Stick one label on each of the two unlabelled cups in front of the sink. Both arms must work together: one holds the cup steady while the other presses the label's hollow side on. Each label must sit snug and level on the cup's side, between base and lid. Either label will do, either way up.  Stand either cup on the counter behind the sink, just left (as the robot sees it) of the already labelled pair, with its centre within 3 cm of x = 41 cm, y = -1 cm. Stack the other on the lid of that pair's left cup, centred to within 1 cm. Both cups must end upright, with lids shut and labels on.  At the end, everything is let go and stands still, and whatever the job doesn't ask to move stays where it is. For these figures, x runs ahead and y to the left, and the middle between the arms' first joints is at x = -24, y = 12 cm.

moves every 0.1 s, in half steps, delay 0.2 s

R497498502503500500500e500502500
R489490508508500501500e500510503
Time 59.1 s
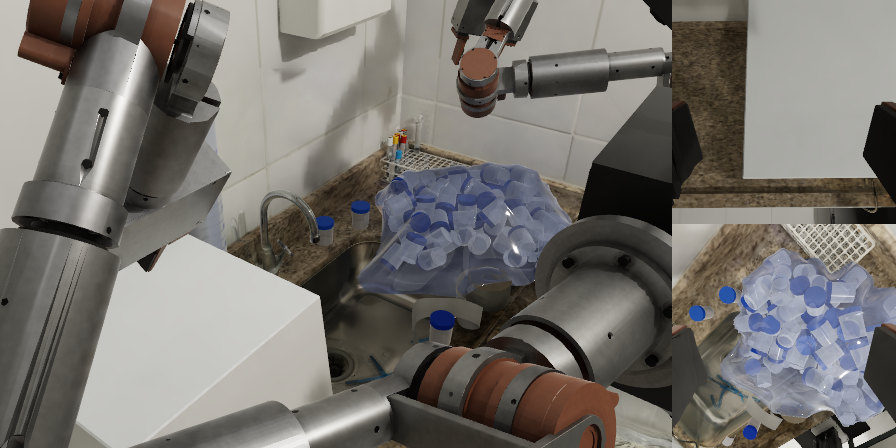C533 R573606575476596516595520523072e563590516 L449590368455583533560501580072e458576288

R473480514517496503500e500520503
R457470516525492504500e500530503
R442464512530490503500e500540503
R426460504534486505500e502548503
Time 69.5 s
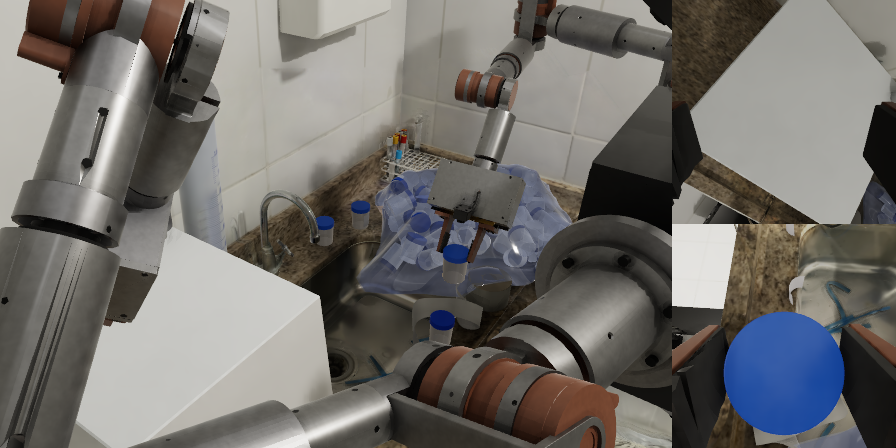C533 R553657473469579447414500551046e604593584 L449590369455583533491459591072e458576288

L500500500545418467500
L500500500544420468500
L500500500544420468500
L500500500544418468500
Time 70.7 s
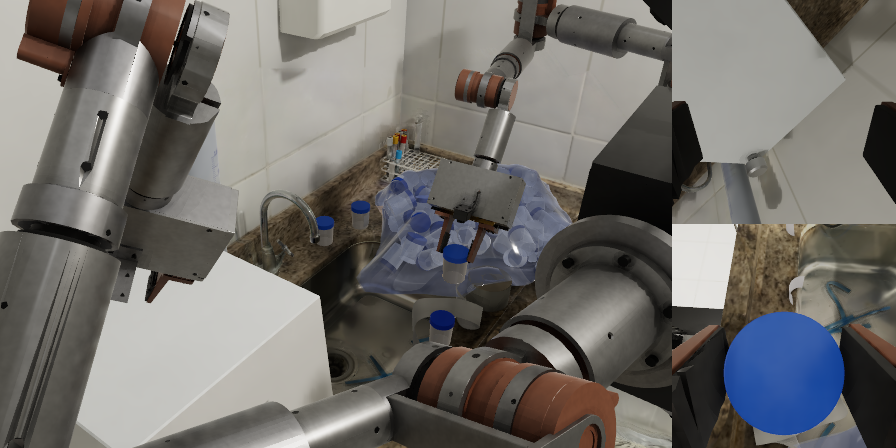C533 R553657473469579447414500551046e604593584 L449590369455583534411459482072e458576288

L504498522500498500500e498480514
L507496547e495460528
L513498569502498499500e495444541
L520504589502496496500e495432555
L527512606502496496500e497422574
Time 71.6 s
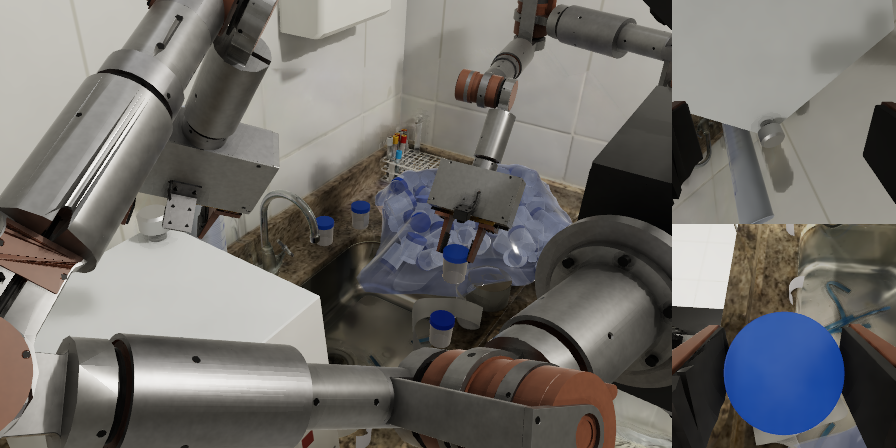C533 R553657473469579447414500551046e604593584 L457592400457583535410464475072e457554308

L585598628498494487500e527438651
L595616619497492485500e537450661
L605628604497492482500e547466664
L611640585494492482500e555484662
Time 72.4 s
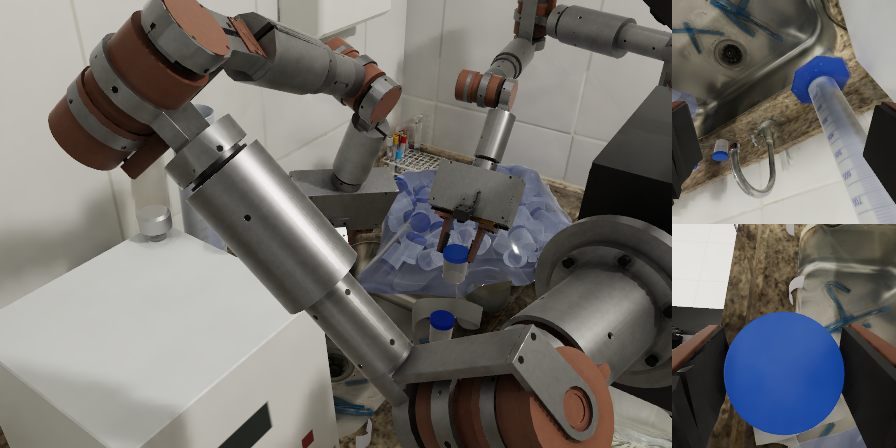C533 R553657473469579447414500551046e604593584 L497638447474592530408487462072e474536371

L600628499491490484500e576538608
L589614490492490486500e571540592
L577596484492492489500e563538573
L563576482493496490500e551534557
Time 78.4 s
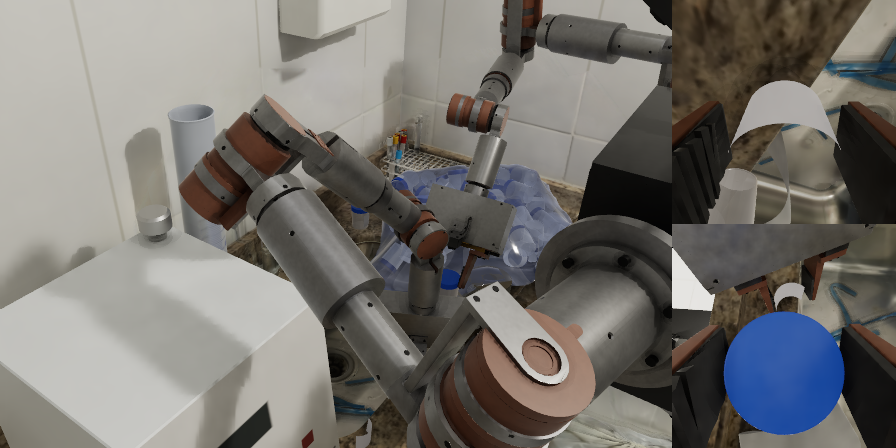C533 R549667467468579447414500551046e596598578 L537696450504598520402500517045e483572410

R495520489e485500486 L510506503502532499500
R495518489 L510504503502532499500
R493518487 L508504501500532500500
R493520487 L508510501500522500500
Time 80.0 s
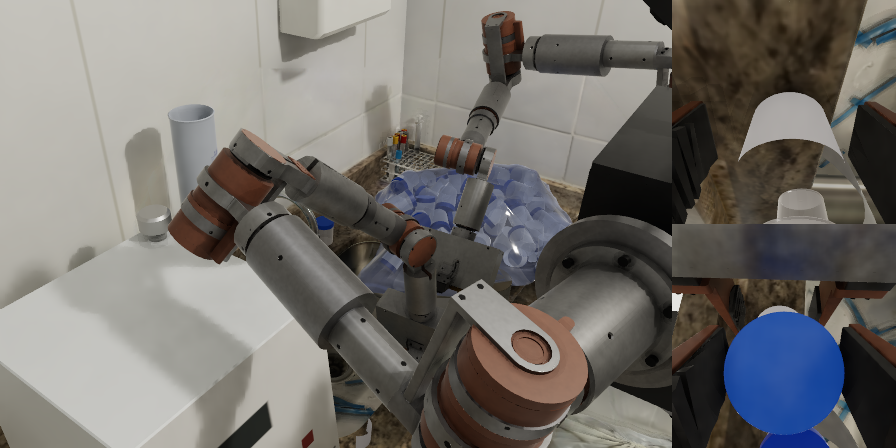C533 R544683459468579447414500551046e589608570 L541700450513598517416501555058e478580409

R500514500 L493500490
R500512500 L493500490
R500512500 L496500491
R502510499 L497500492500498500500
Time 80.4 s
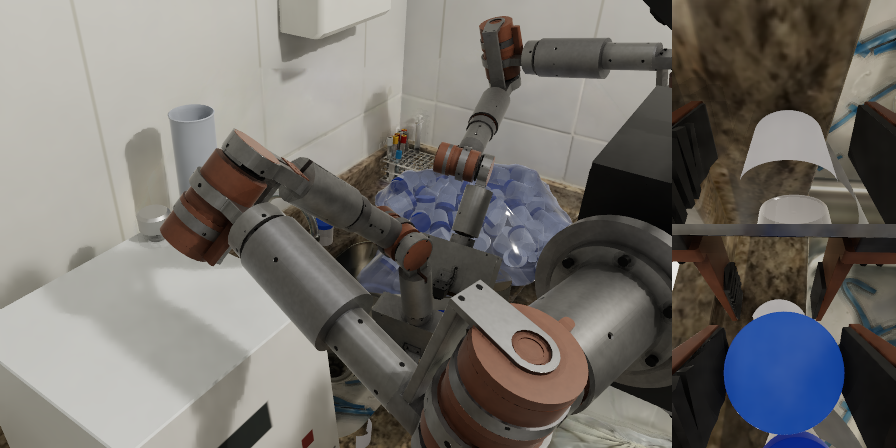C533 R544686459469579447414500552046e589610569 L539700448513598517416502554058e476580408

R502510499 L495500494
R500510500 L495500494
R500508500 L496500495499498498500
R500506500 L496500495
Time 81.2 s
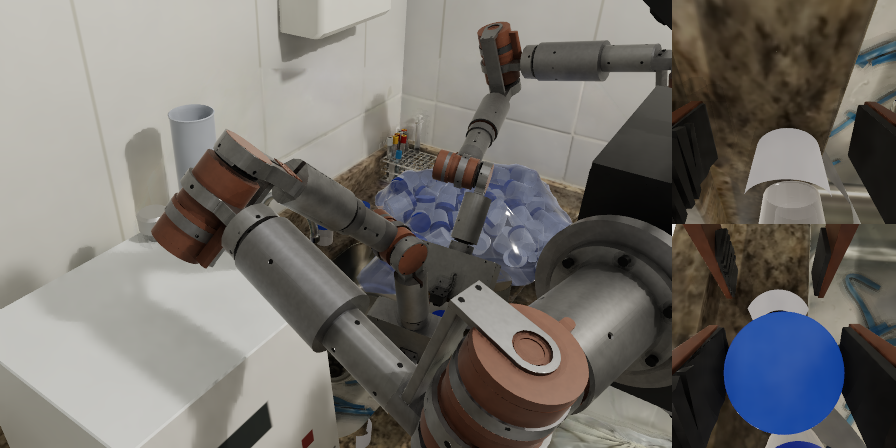C533 R544690459469579447414501552046e589613569 L538700445514598516415503552058e475579406

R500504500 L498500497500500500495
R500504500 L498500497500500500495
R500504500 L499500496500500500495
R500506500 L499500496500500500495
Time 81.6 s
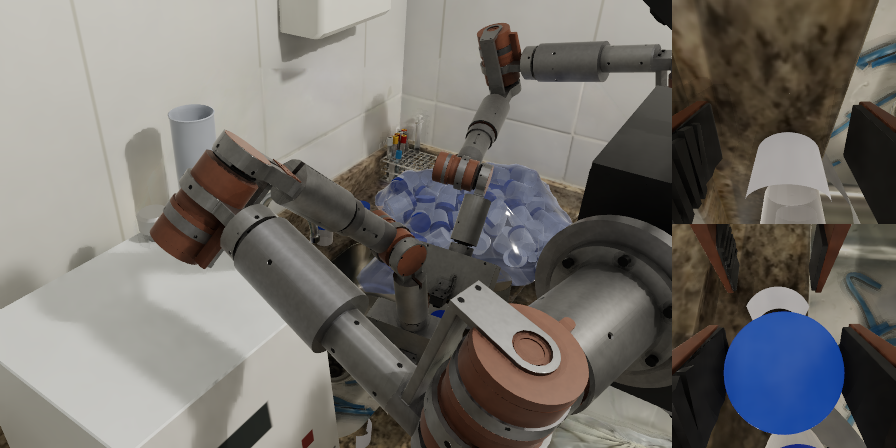C533 R544690459469579447414501552046e589613569 L537700444514598516415503552053e474579406

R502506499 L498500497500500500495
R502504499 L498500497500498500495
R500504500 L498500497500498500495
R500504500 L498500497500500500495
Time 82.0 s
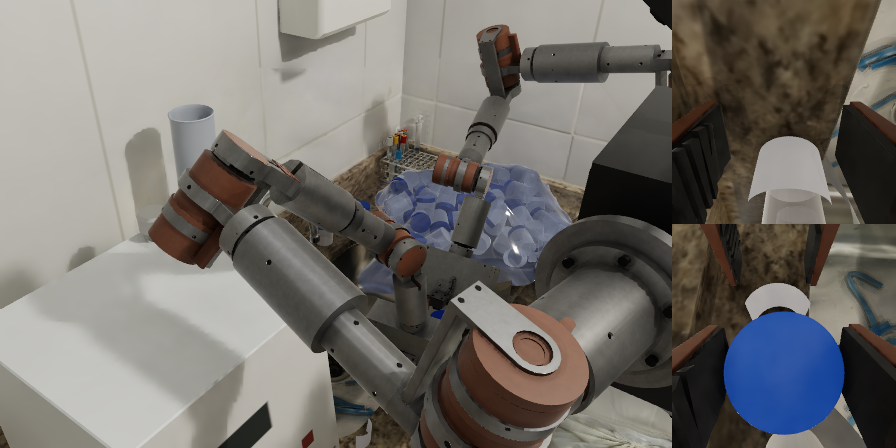C533 R544691459469579447414500552046e589614569 L537700444514598516415503552046e474579405

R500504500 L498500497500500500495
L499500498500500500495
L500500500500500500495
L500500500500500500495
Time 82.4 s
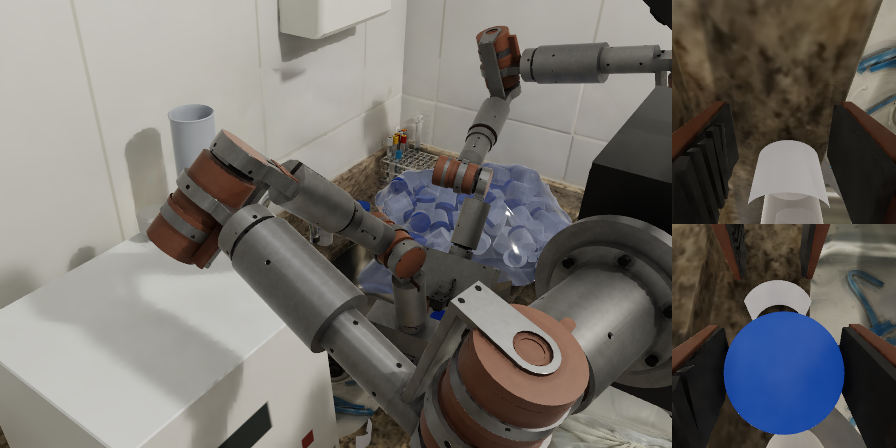C533 R544692459469579447414501552046e589614569 L537700443514598516415503552038e474579405

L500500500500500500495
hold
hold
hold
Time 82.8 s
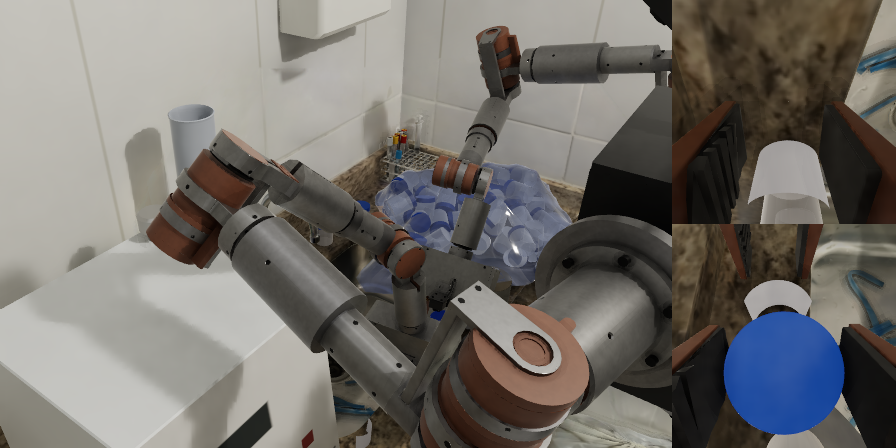C533 R544692458469579447414501552046e589614569 L536700443514598516414503552032e474579405

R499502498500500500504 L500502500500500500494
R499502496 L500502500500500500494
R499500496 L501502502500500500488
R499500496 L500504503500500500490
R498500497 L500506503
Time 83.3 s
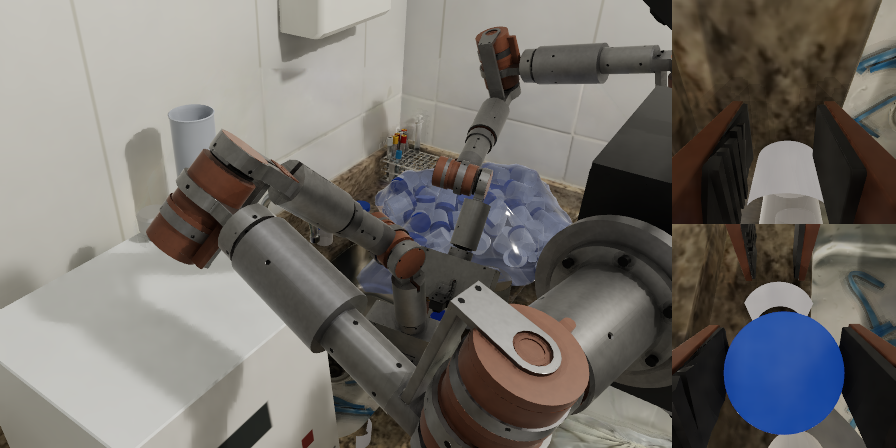C533 R544692458469579447414500551046e589615568 L536700443514598517415503552023e474579405

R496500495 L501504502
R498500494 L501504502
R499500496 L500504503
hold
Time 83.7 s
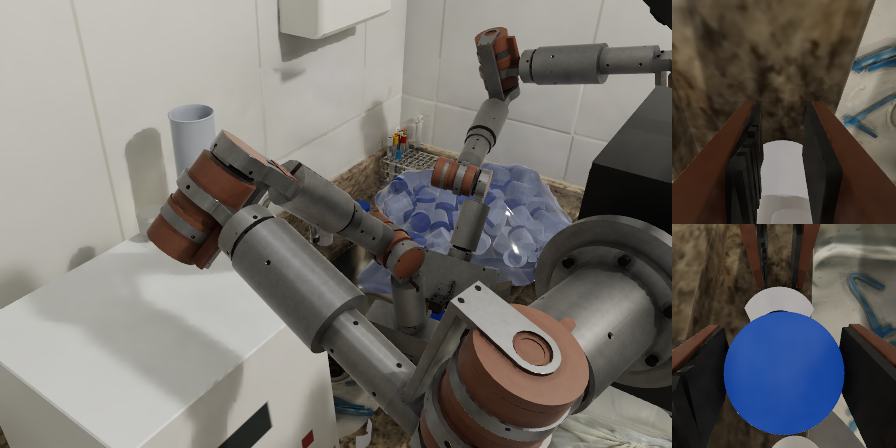C533 R544692457469579447414500551046e588615568 L536701444513598517414503551017e474579405

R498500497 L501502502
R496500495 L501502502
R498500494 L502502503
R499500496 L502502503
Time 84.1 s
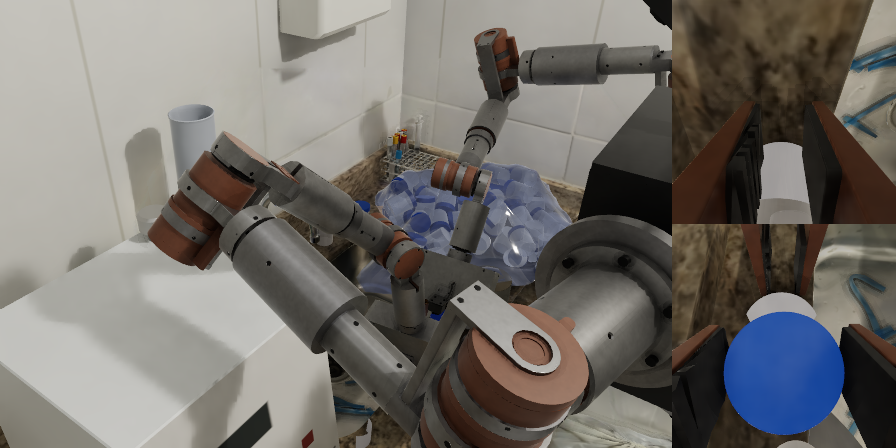C533 R543692456469579447414500551046e588615567 L536701444513598517414503551017e474580405

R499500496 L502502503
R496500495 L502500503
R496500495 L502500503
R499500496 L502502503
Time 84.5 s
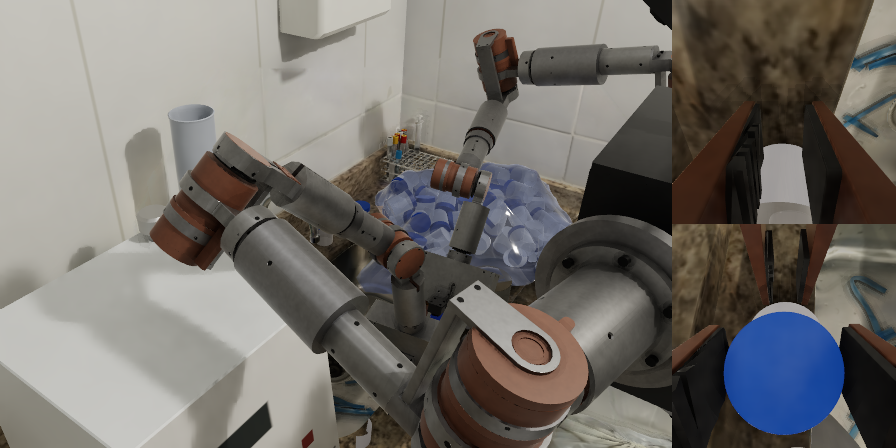C533 R543692456469579447414500551046e587615566 L536702445513598517414503551017e474580406

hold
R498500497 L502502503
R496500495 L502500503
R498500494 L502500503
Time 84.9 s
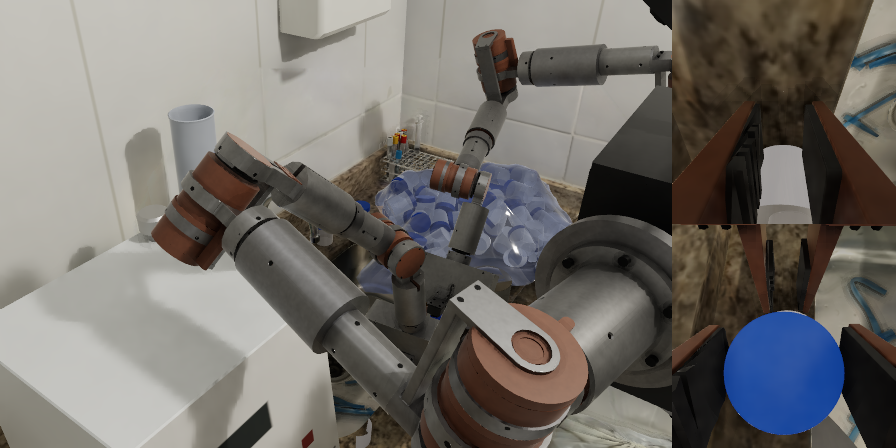C533 R543692455469579447414500551046e587615566 L536702446513598517414503551017e475580406

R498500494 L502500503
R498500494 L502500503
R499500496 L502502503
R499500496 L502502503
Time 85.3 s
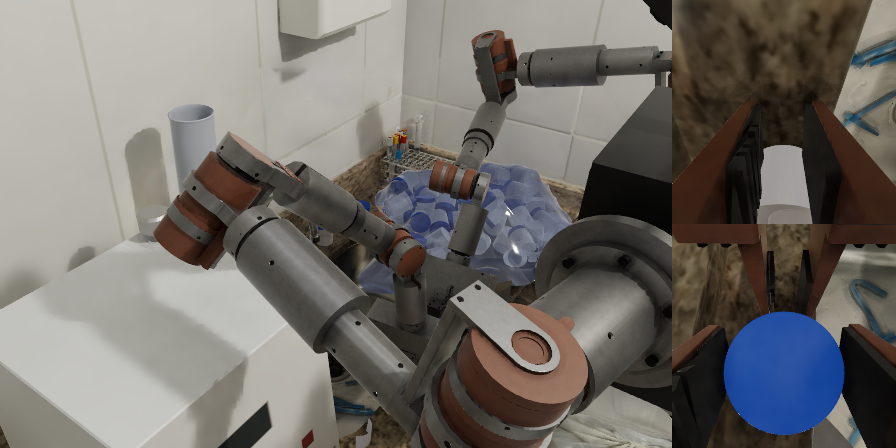C533 R542692454469579447414500551046e586616565 L537702446513598517414503551017e475580407

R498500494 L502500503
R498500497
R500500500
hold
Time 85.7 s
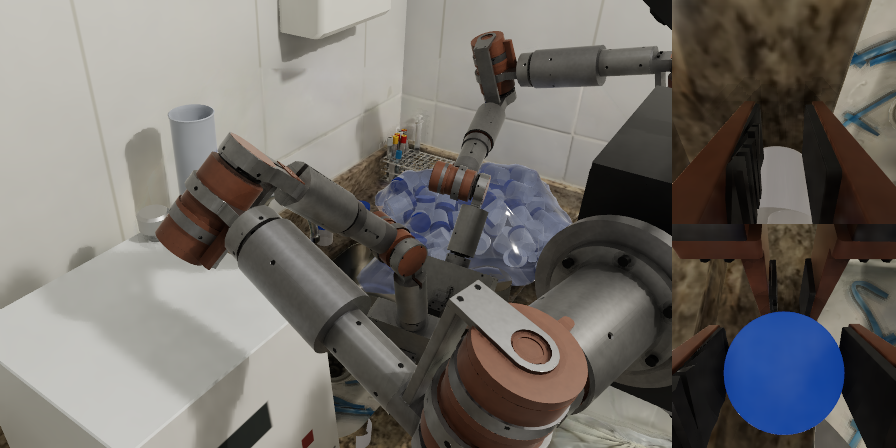C533 R542692453469579447414500551046e586616564 L537702447513598516414503551017e475581407

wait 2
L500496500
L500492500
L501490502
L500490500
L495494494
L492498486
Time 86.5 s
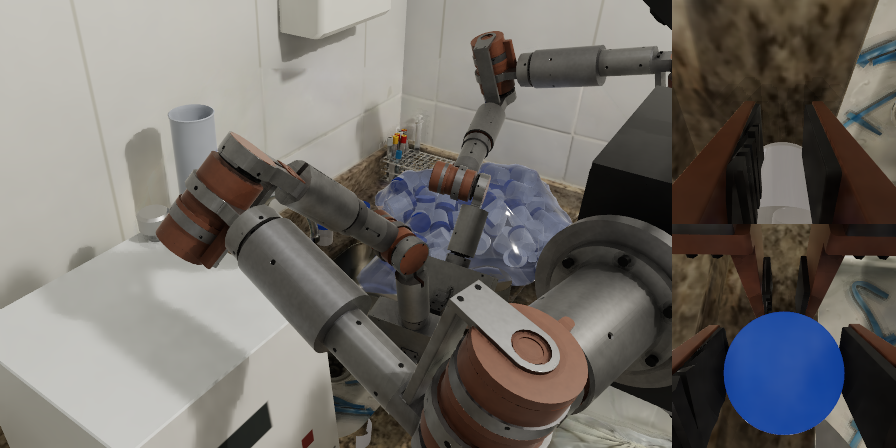C533 R542692453469579447414500551046e586616564 L538701446513598516414503552017e475580407

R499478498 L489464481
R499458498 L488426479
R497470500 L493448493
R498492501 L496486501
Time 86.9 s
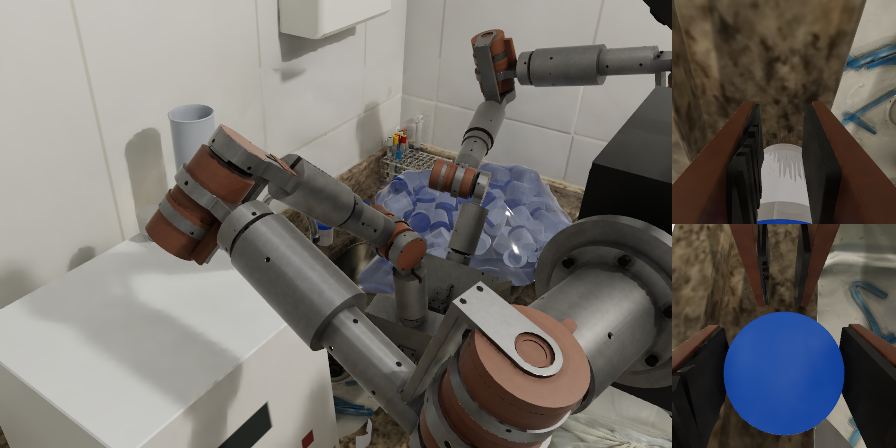C533 R542690453469579447414500551046e585615564 L536695443513598516414503552017e473577404

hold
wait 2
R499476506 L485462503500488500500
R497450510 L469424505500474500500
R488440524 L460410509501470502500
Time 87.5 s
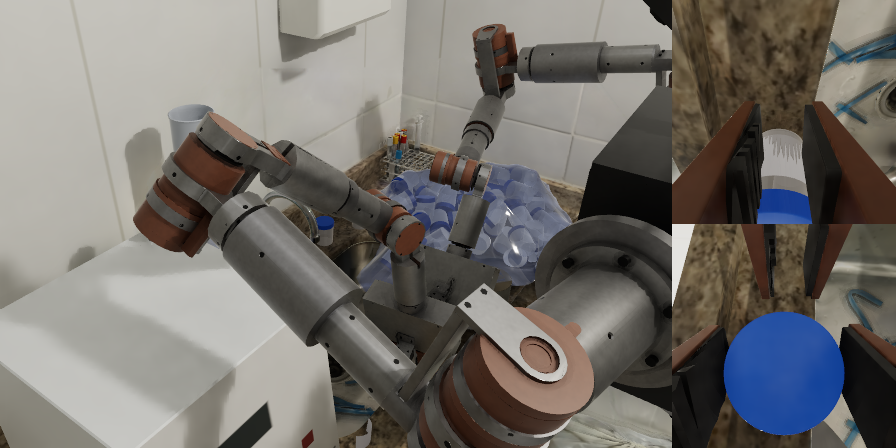C533 R542686452469579447414500551046e585611564 L535689443513598516413503550017e471571400

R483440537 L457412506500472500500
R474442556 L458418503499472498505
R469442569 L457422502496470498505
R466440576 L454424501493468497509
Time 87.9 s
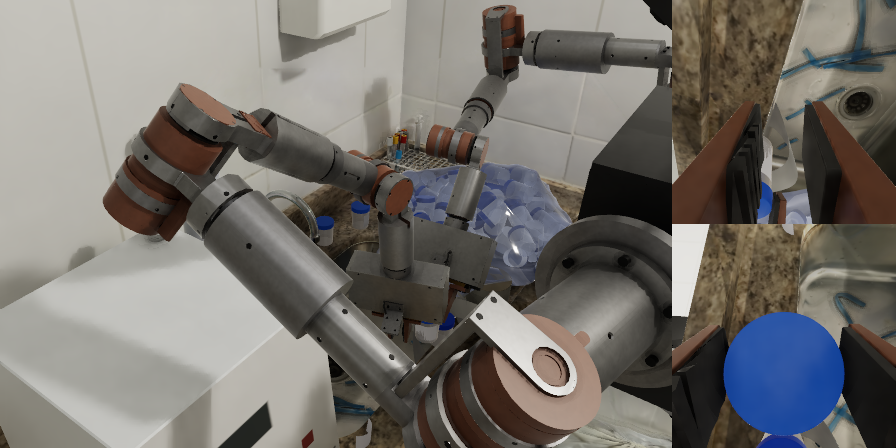C533 R540675458470579447414501551046e588604569 L527672444509598518405503531018e468560390

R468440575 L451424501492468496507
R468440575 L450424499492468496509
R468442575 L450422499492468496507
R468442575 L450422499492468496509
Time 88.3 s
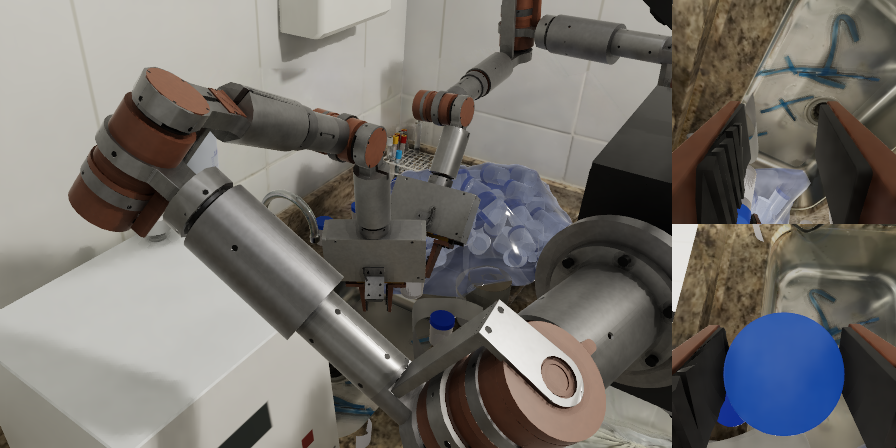C533 R534663474470579447414501550046e596597578 L517656443508599514401507507031e464553380

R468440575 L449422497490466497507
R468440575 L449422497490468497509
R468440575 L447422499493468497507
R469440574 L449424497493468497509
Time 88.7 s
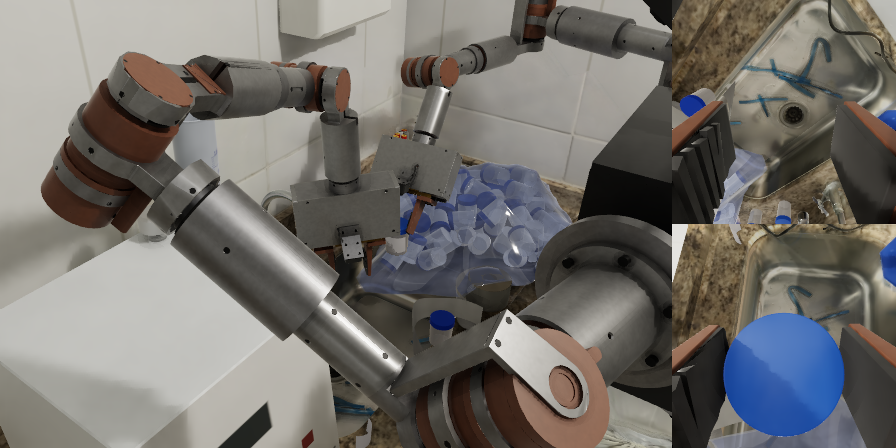C533 R528650489470579447414501550046e604593584 L506640442508599508402509483045e463547371

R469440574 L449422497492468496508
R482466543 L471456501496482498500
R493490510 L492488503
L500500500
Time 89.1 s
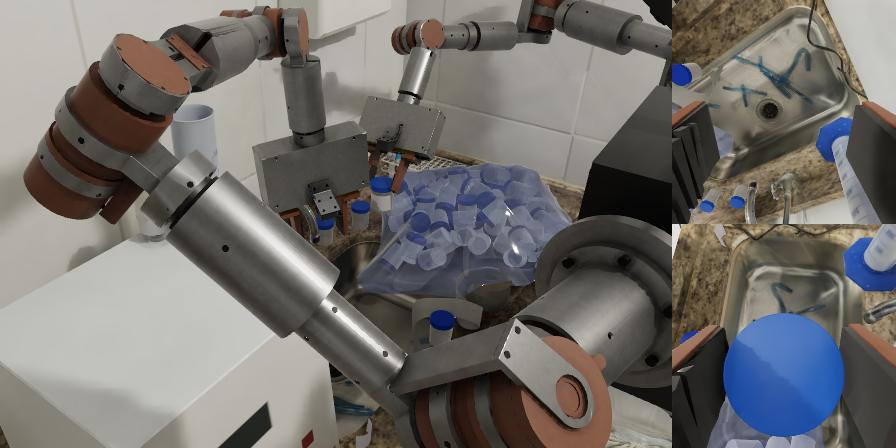C533 R522639504469579447414501551046e608590586 L496624441509600504408510461056e464543366

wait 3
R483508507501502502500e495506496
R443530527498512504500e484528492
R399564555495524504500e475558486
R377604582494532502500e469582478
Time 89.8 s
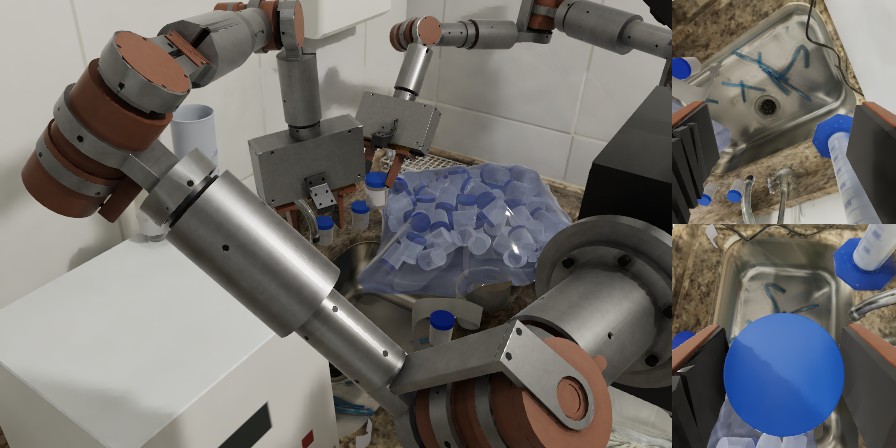C533 R518639507466578447415500553046e607592586 L495623442508600505409510460057e465542365

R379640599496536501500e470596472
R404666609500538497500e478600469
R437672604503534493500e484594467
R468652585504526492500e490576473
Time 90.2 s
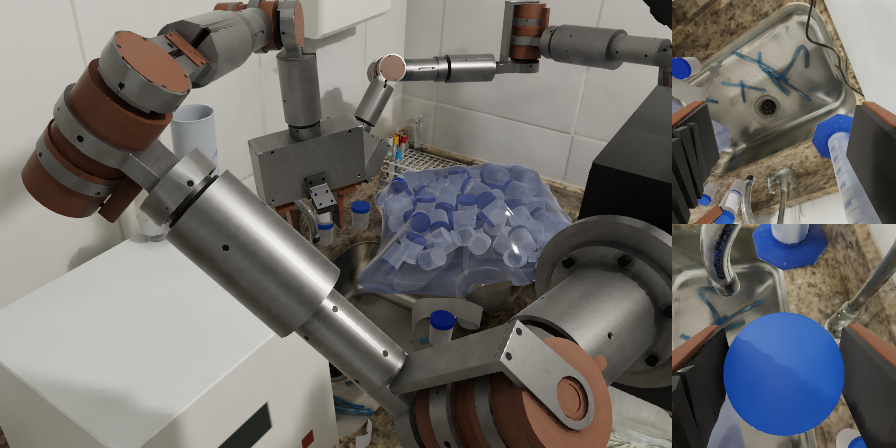C533 R493663526453576456431499572046e602608582 L495623442508600505409510460057e465542365

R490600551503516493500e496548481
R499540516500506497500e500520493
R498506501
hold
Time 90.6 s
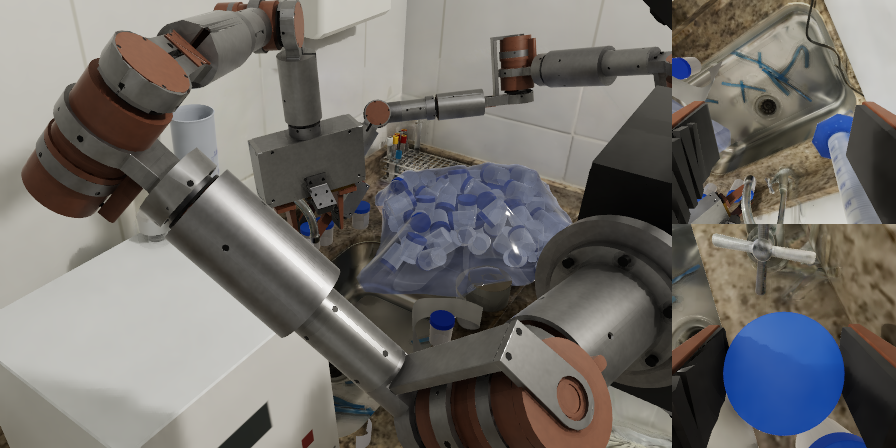C533 R486689542449579466444500583046e600621577 L495623442508600505409510460057e465542365

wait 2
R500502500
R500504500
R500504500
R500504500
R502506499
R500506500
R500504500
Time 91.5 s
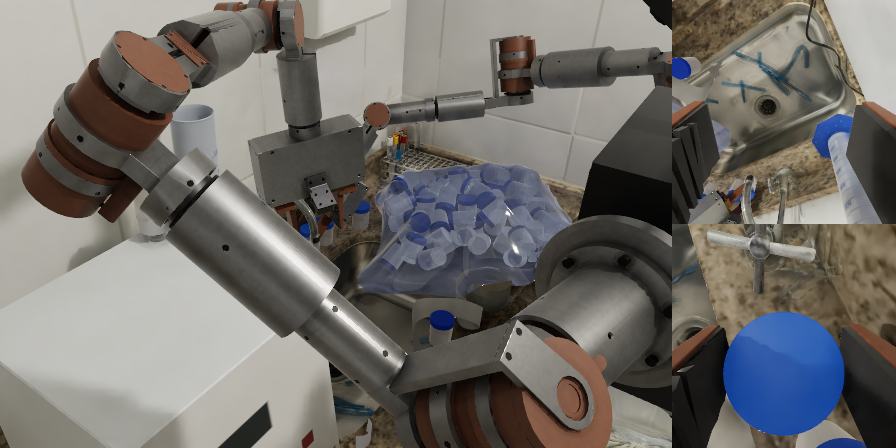C533 R486689542449579466444500583046e600622577 L495623442508600505409510460057e465542365

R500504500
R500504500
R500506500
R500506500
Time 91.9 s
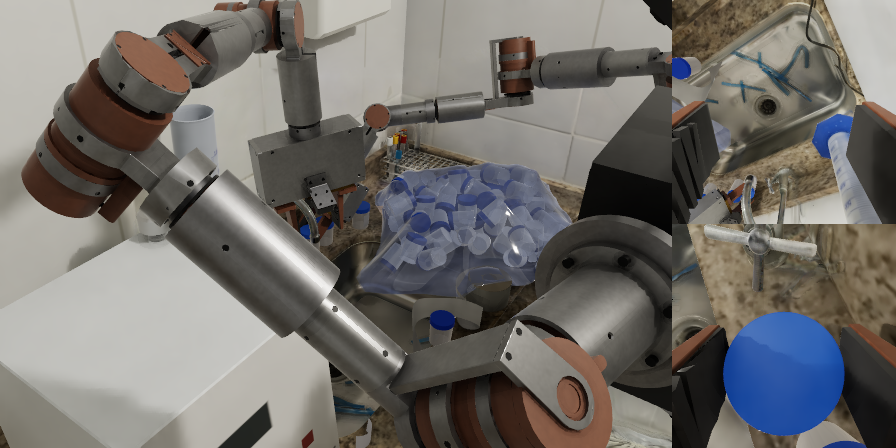C533 R486690542449579466444500583046e600622576 L495623442508600505409510460057e465542365

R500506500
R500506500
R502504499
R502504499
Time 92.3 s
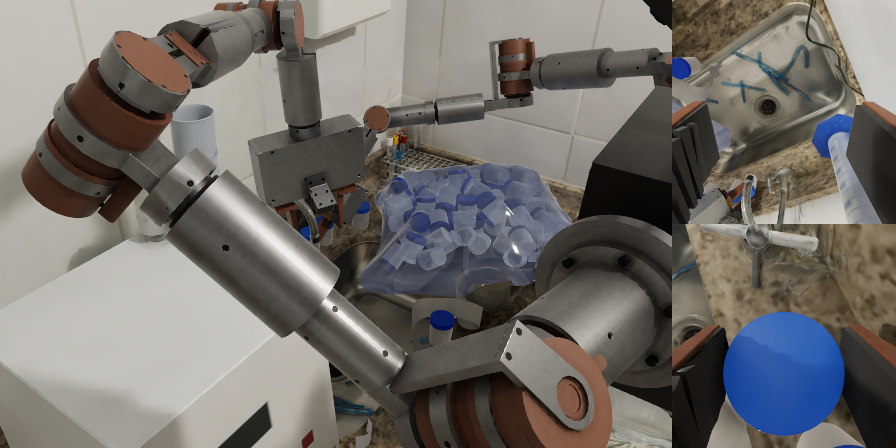C533 R486691542449579466444500583046e599623576 L495623442508600505409510460057e465542365

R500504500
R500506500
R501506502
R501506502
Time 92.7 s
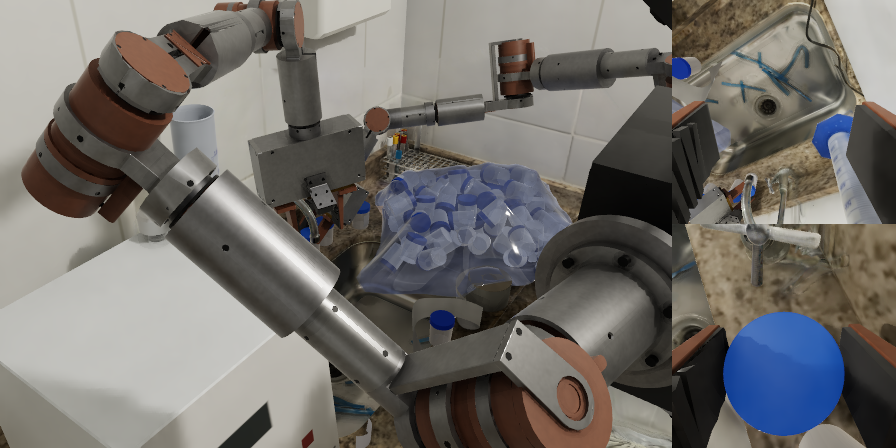C533 R486692542449579466444500583046e599623576 L495623442508600505409510460057e465542365

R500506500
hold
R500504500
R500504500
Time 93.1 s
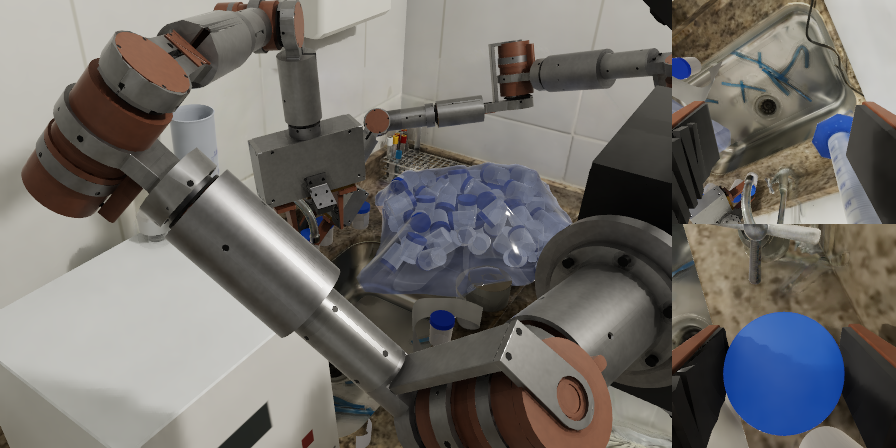C533 R486693542449579466444500583046e599624576 L495623442508600505409510460057e465542365

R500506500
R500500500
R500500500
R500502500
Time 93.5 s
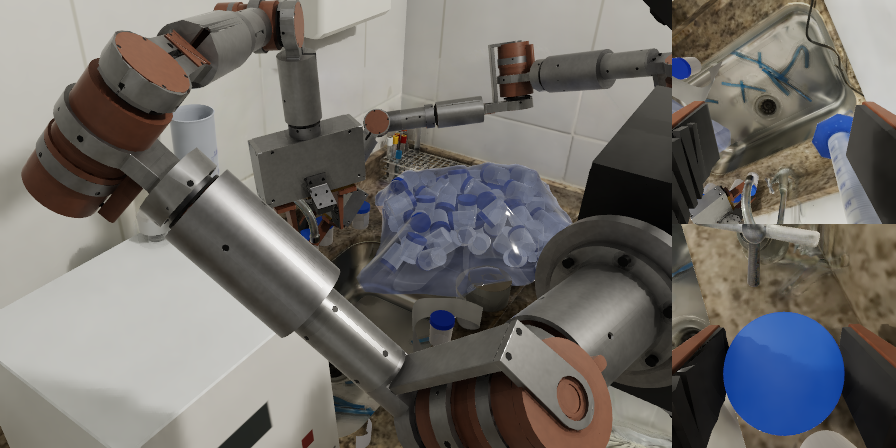C533 R486693541449578466444500583046e599624576 L495623442508600505409510460057e465542365

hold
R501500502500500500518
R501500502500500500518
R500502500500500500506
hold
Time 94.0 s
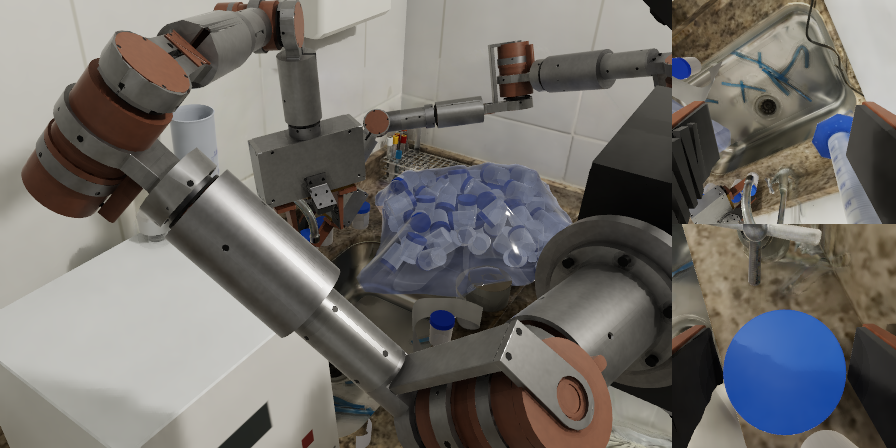C533 R486693541449579466444500583060e599624576 L495623442508600505409510460057e465542365

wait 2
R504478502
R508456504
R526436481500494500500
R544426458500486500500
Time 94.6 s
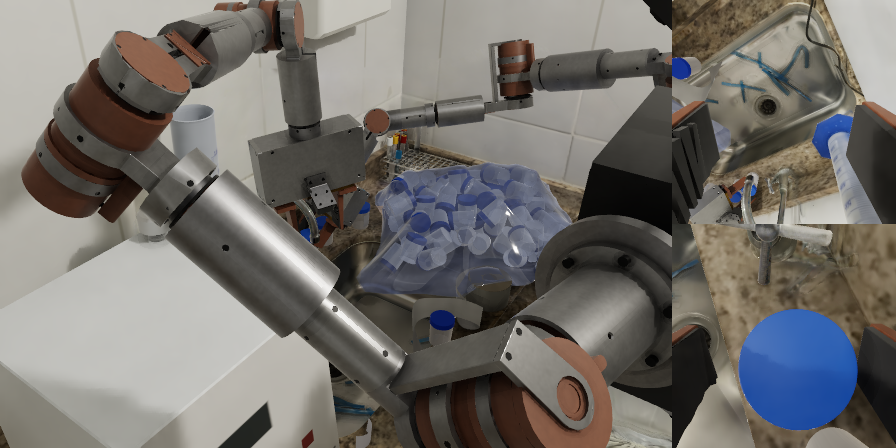C533 R487691541450579465443500582063e600623577 L495623442508600505409510460057e465542365

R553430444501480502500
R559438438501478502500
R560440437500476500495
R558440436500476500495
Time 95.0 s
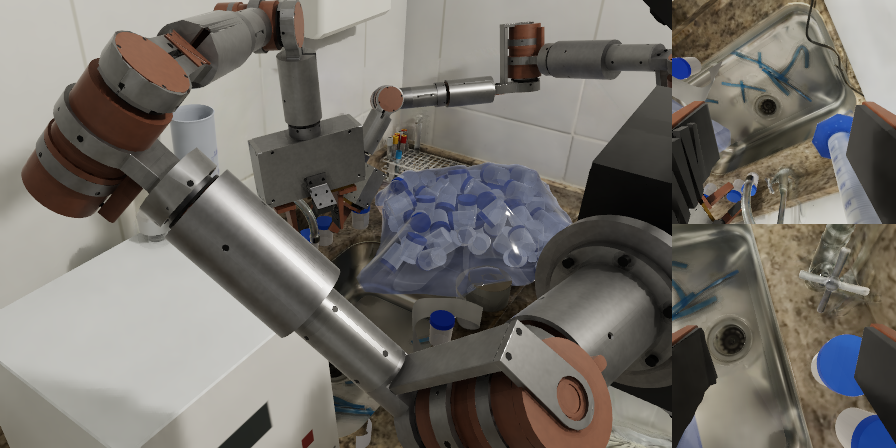C533 R496677531454579460434500575063e604615582 L495623442508600505409510460057e465542365

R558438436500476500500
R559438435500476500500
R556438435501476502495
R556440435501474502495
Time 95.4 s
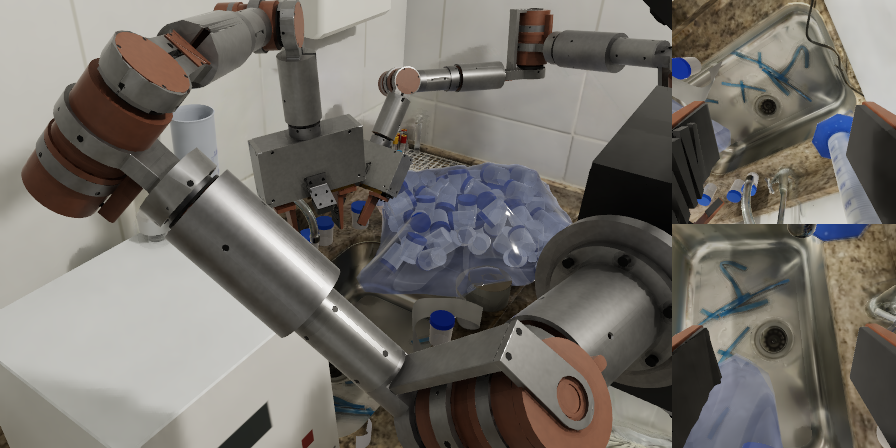C533 R509664517462579452421500562059e606609585 L495623442508600505409510460057e465542365

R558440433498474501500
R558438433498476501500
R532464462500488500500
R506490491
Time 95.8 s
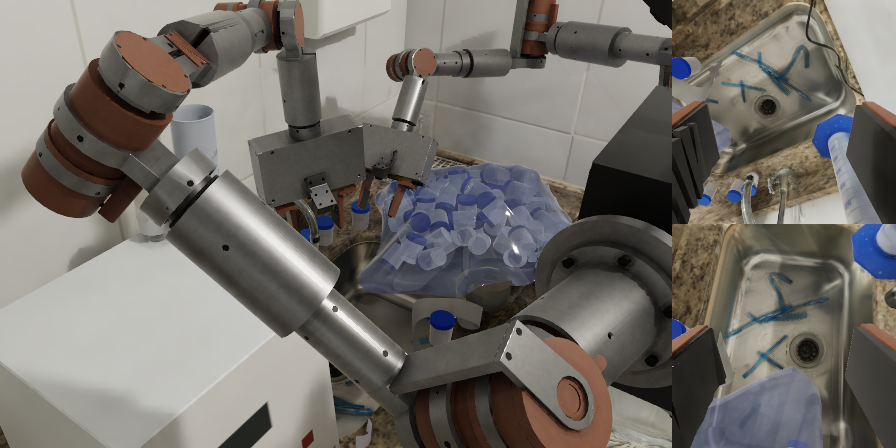C533 R522652503472579445411501546055e606604586 L495623442508600505409510460057e465542365

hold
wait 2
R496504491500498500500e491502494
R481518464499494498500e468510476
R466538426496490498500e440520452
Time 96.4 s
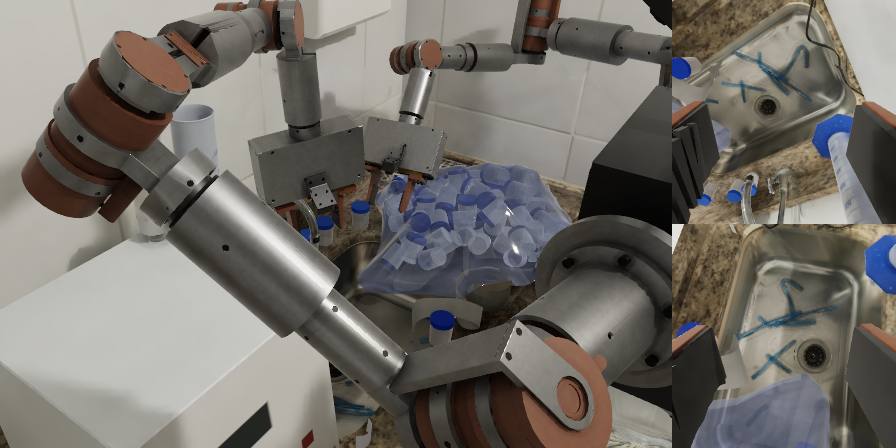C533 R524648499473579445410500543055e604602584 L495623442508600505409510460057e465542365

R458556390495484496500e418528428
R456572361495480496500e404534401
R461580336495480496500e403540380
R472584321498478497500e408540362
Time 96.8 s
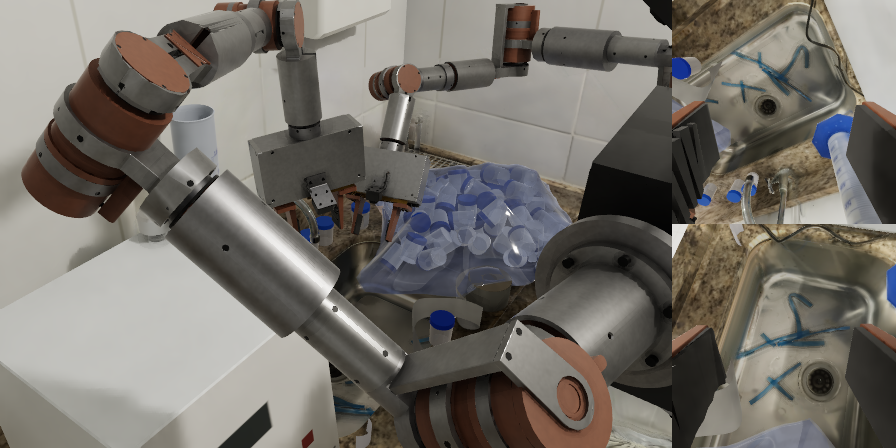C533 R516657482479578440407503536055e592606573 L495623442508600505409510460057e465542365

R483580312500478500500e422536351
R496574318500480503500e439532351
R507562332500480503500e456528361
R515548356501482504500e471520375
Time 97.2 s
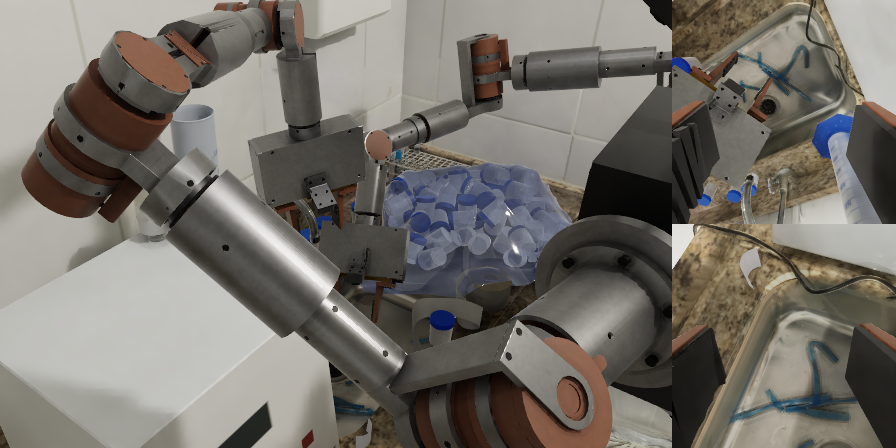C533 R510674446489577437402503522055e575614545 L495623442508600505409510460057e465542365

R515532388501488504500e484512406
R512518435501492502500e493508443
R504506475e498504480
R499502496
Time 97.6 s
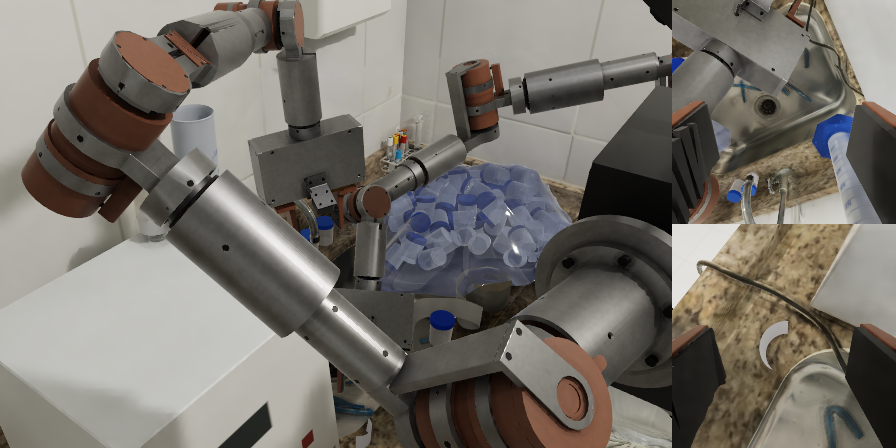C533 R512683418494577436401501511055e569618523 L495623442508600505409510460057e465542365

hold
hold
hold
R505510494498502501505
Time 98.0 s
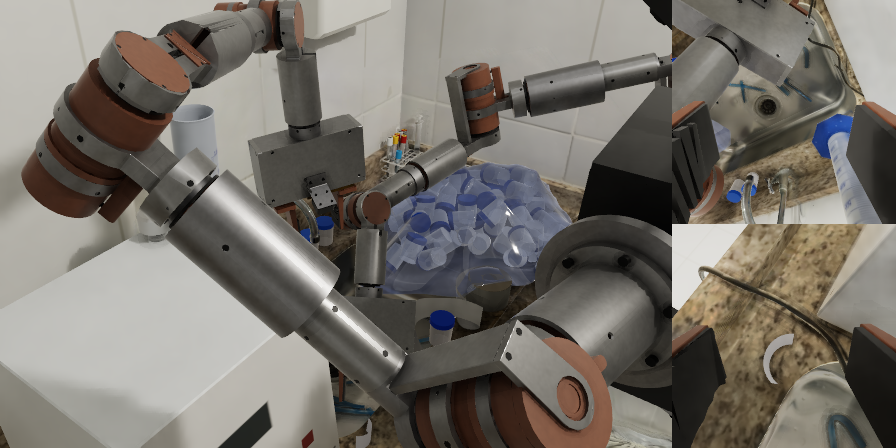C533 R512684417494577437400501510055e569618520 L495623442508600505409510460057e465542365

R512518489498502501505
R515522489
R510514493
R506516495
R505520496
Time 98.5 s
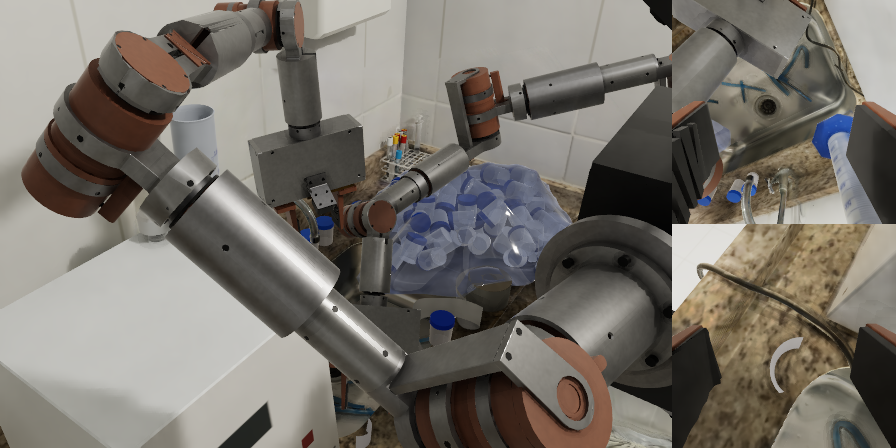C533 R514687415493576436401500510060e569620520 L495623442508600505409510460057e465542365

R506520495
R506518495
R503514498e506522495
R502512499e506522495
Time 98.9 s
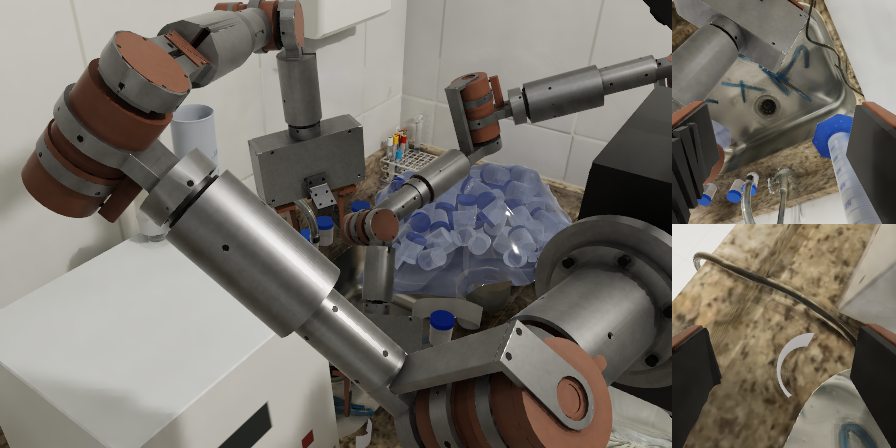C533 R515691415493577436401500511060e570623520 L495623442508600505409510460057e465542365

R500512497
R500514500
R500512500
R500510500
